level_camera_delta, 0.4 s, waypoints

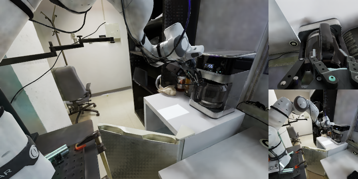R 347 254 607, 50 86 6, -12 0 99, 54. Camera 463, -3 42 91, 100 7 0

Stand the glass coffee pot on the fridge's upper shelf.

R519514508499499502495
